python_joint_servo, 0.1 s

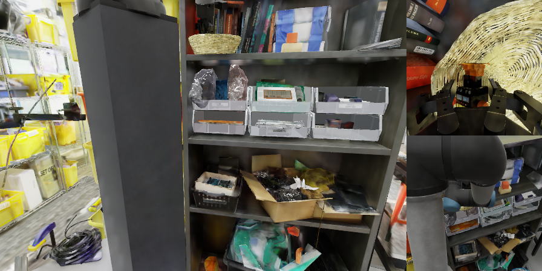R joints -170 -70 127 -170 -78 36, 507 276 50, 34 27 -90, -34 -86 -39, 47. Camera -192 -392 -101, 69 67 -28, 70 -71 0
arm.servo_j([-2.972, -1.217, 2.217, -2.975, -1.357, 0.632])
arm.gripper.move(0.047)

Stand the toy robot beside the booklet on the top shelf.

arm.servo_j([-3.004, -1.373, 2.257, -2.933, -1.305, 0.621])
arm.gripper.move(0.007)
